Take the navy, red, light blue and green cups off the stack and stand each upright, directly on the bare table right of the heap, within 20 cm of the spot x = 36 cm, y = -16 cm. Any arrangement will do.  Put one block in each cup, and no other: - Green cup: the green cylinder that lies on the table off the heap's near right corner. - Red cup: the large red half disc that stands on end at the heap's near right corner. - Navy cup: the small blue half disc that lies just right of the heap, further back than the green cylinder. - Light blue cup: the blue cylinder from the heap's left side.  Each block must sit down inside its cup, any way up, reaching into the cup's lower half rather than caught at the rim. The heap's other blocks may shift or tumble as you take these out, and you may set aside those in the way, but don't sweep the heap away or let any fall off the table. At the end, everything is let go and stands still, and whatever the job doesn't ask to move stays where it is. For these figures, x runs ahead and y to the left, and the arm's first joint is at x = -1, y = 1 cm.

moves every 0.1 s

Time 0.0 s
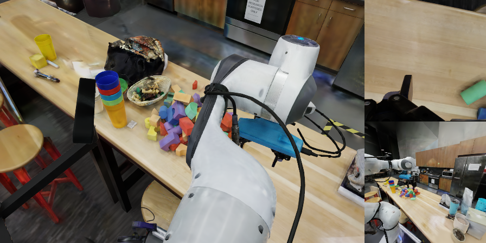C547 R550650354494599491413499550088e497599256

R495499506501498500460
R490498513502496500460
R479495526504491500460
R470493537505487500467
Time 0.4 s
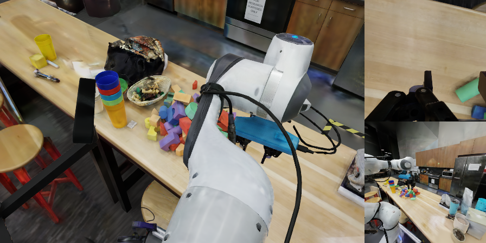C547 R547650357495600493411499546048e498599256

R459490550507483500484
R453487559508479500490
R448485567508477500500
R445483571508476500500
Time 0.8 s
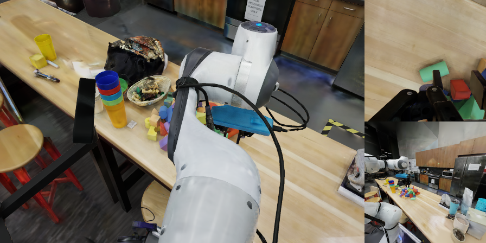C547 R533648373498600501404498527035e501597258

R444483573508475500500
R444483574508474501500
R443483574508474501500
R443483574508474501500
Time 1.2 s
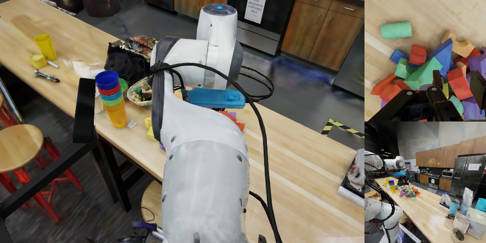C547 R515644393499599510400498502035e506592267

R440484572509475501500
R437485571509474501500
R433486568508475502500
R431487565508476502500
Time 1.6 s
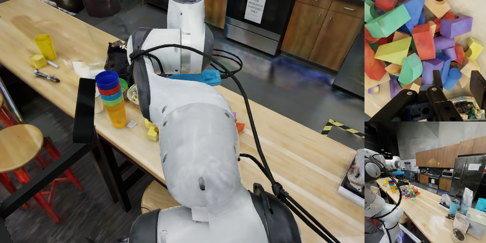C547 R496641412496598520403501477035e509588280

R428488563507481503500
R426489561506485505500
R424490558505487506500
R423491556504489506500
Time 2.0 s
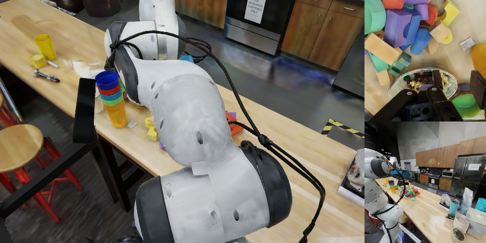C547 R474639428489596526408500461035e509586294

R424493552504491506500
R426494549504493505500
R434494544504494504500
R441494540503495503500
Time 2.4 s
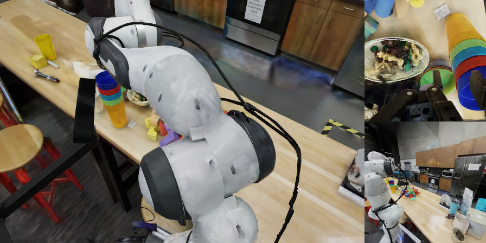C547 R452639440482594528412497453035e509587309

R451494534503496502500
R459494531503497502500
R468494525503498502500
R475494520502498501500
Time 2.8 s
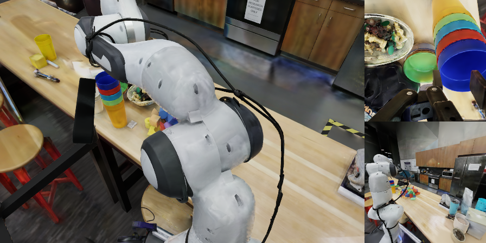C547 R441639446478593529414496449035e508589319

R485494515
R491493511
R495494508
R497494505
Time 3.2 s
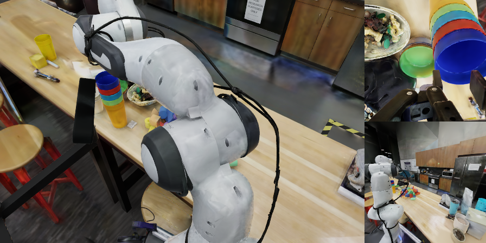C547 R438639448477593529415496447035e508591322

R498495504
R498496504
R498497503
R498499502
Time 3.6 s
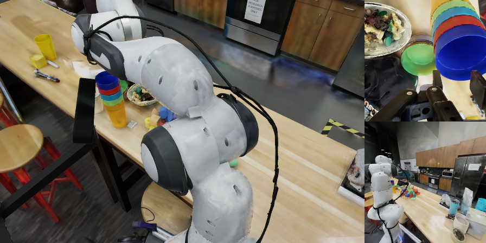C547 R437637449478593530415497448035e508591323

hold
hold
hold
hold
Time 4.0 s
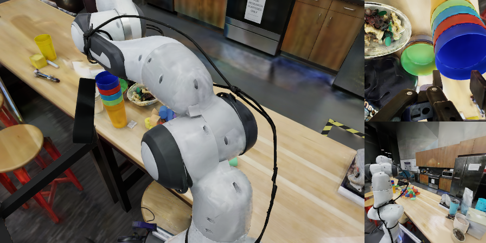C547 R437638450478593530415496448035e507591324

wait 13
R500505505
R498510511
R496518519
R493525527
R491529527
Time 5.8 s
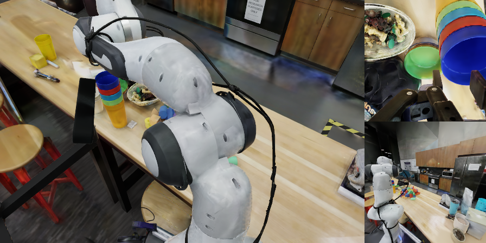C547 R437642452480593530414498448035e507592326

R490530525
R491530519
R493528513
R495525508
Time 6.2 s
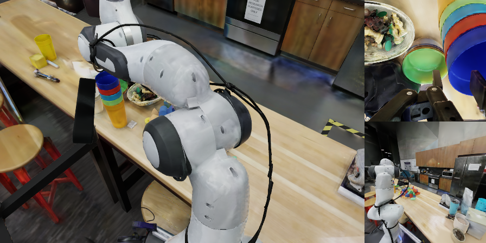C547 R436651456479593529415497448035e507595331

R497523505
R498519503
R499516503
R500512504
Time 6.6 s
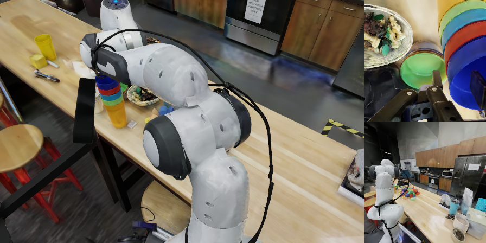C547 R435655456478593529415496448035e507595332

R500508504
R500505504
R500504504
R500504504
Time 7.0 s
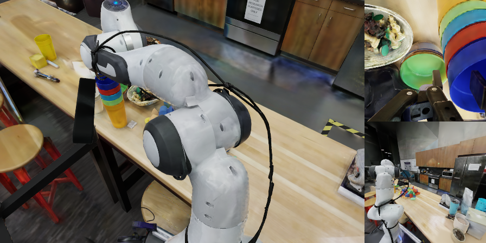C547 R435656457478593529415496448035e507595332

R501504503
R501503502501501501465
R500502501501500501465
R499500500500500501467
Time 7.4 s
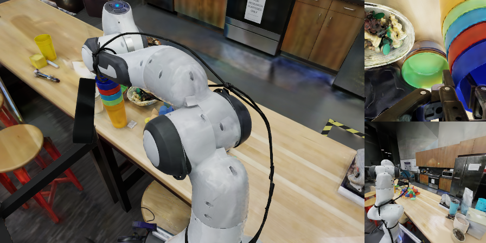C547 R435657458478593531414497448010e507595332

R499499499500500500485
R499499499500500500495
R500499499499500500495
R500499499499500500495
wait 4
R500493499
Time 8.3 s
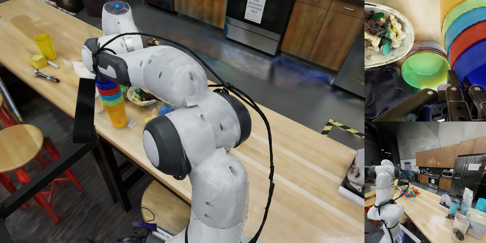C547 R435657458478593530414497448005e507595332

R500487499
R500478500
R500471500
R500458500
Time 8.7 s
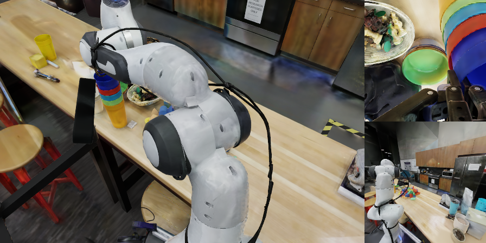C547 R435652457478593530414497448005e507595332

R499448500
R499441500
R499437501
R499444502
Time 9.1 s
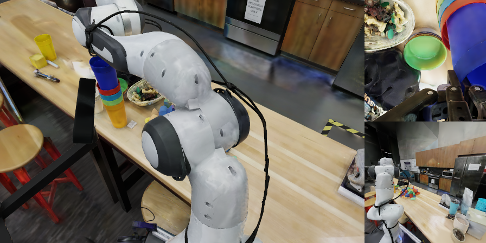C547 R436635456478593530414497448005e506595332

R498451504
R497465508
R497476511
R497489512
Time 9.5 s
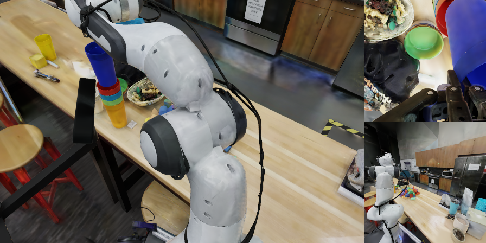C547 R436622455478593530414496449005e505596333

R497497512
R497501511
R498502509
R499501508
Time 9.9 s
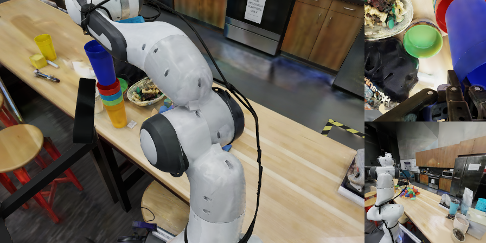C547 R435622456478593529414496448005e505597335

R499500507
R499500506
R499500505
R499500503
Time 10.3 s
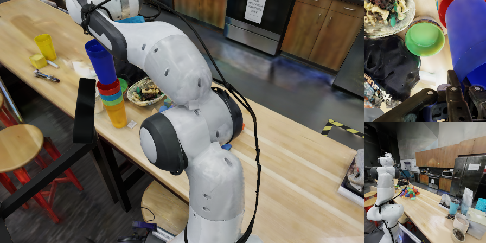C547 R435622457478593530414496448005e505598337

hold
hold
hold
R499500498
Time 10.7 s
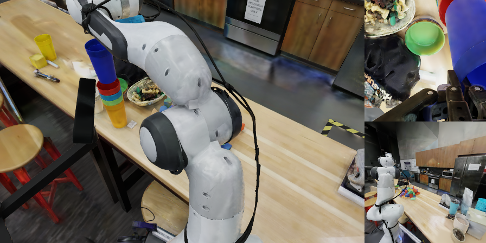C547 R435622458478593530414496448005e504598337

hold
hold
hold
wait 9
R509501495
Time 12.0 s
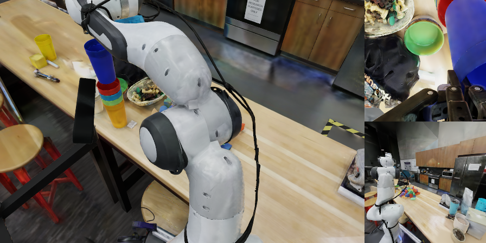C547 R435622458478593530414496448005e505598337

R517502490
R532503480
R542504471
R557505458
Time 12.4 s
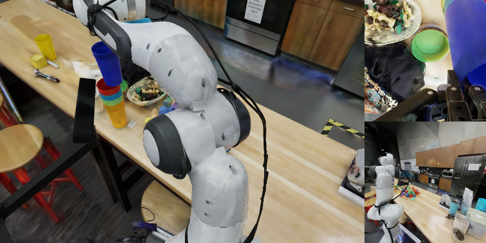C547 R443624455478593529414496449005e507594330

R569507450
R579509444
R584510441
R584511440503500501495
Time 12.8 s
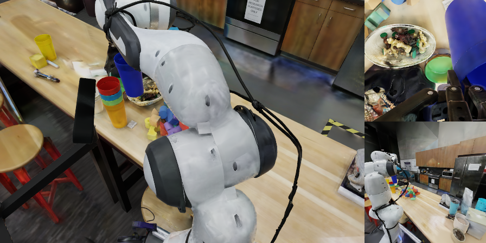C547 R465626441480594527414496448005e511587309

R583511441504500502495
R580510443504500503495
R579509445504501503495
R577508447504502504495
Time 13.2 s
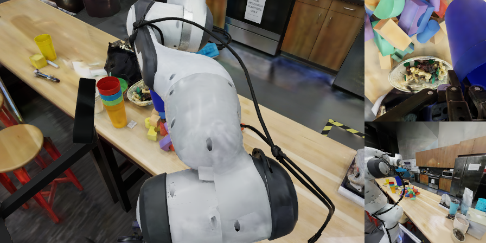C547 R492630426482594528413498450005e511586289

R575508448504503504495
R574507448504504504495
R573507448503504505495
R572506448503504505495
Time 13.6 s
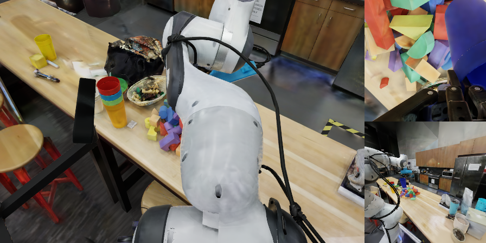C547 R517634412484594529410498456005e510589275

R573505449504504504495
R573505450504504503495
R574506450503504502495
R575506449503504502495
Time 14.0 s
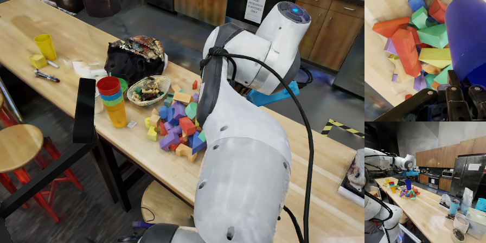C547 R541637398484594531407496463005e509591266

R575506450503504501495
R575506451503503501495
R575506452503503501495
R574506453503503501495
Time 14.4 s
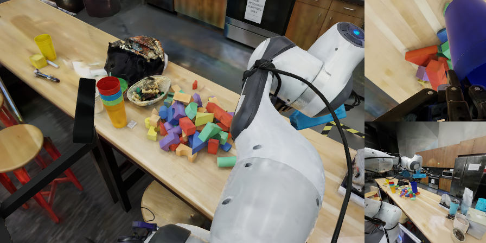C547 R566640384486594532405496469005e509593263

R575506454503504501495
R575508455503504501495
R577509457502504501495
R578515459501503501495
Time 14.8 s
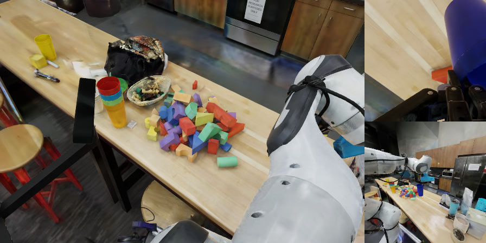C547 R589644369487593535403496475005e510593262

R580520462501502500495
R579528464
R577535466
R569538471
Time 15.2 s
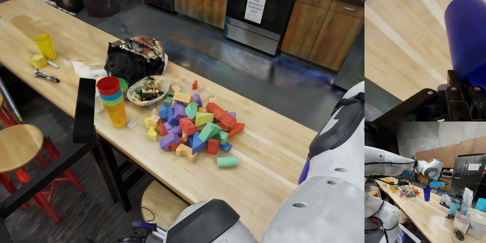C547 R610653356487592536403495478005e516591267

R562539475
R548538484
R538536492
R526536501
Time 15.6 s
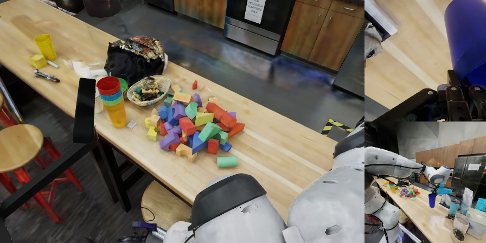C547 R623667347488594533403495478005e522588274

R518537505503499500495
R511536508504499500495
R507533508504499500495
R506525508505499499495
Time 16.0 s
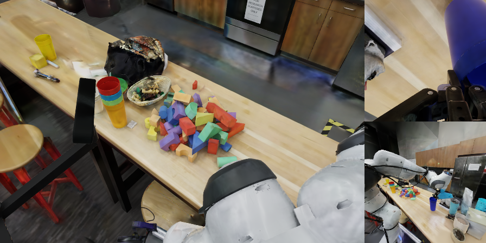C547 R625678347487594532403495477005e526588279

R505518507505499499495
R505512507505499499495
R505509507505499499495
R506509507505500499495
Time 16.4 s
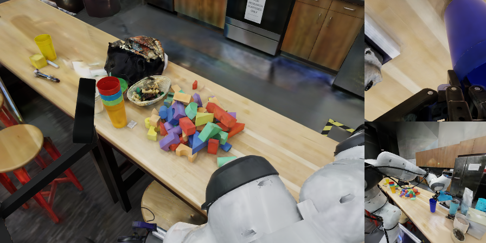C547 R625683347488594532403495477005e527587281

R506510507505500500495
R506507507505500500495
R506504507505500499495
R507502507505499499495
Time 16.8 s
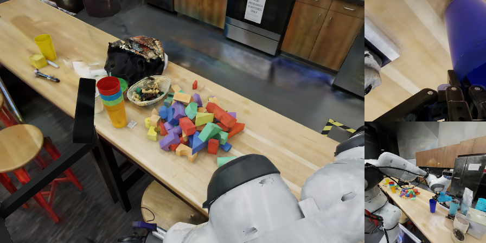C547 R625684347487594532403495477005e527587281

R506502507505499499495
R506502507504500499495
R506502507504500499495
R505502505503500499523
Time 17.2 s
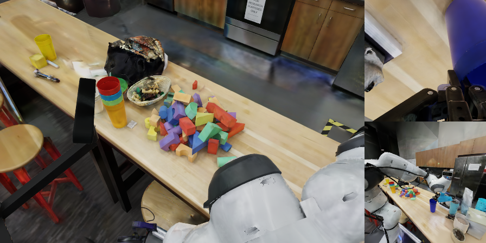C547 R626684348488593535403496477005e528587281

R504502504502500500523
R502502502501500500523
R501501501500500500509
hold
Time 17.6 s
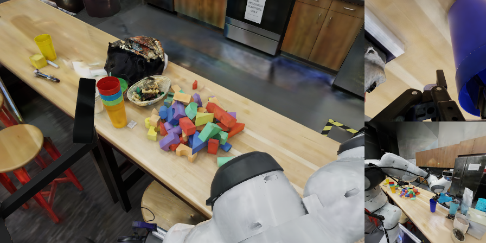C547 R626686349488593536403496477028e529587282

R500497500
R500496500
R500496500
R500496500
R500496500
R499497500
R499498499
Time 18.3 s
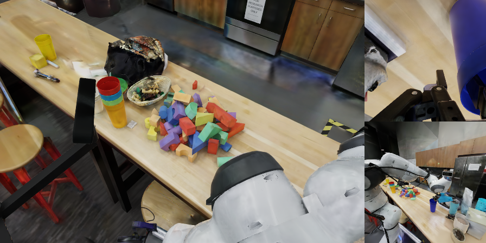C547 R627685349488593536403497477028e529587282

R498498499
R498498499
R498498499
R498499499
R498499499
R498499499
R498499499
R498499499
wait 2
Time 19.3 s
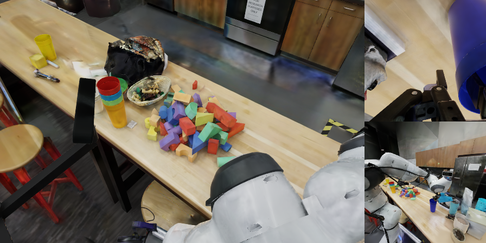C547 R626685349488592536403496477028e528587282

hold
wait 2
R500492500
R500482500
R500467499
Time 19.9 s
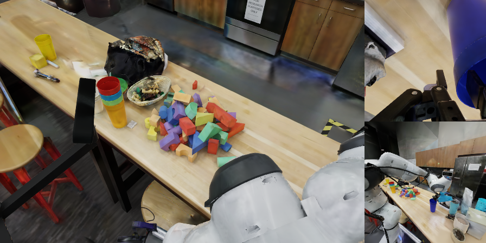C547 R626683350487592537403496476028e528587281

R501455499
R498455499499500499507
R495460501498500499507
R486470505498500499507
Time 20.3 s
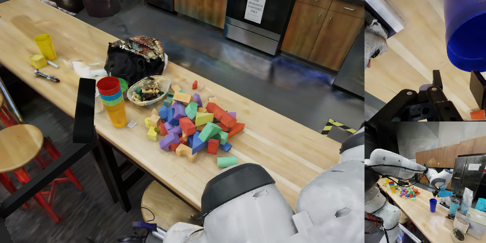C547 R624669351487592538403496476035e525588277

R478478510497500499500
R463485519496500499500
R450491526496499499500
R435494533496499498500
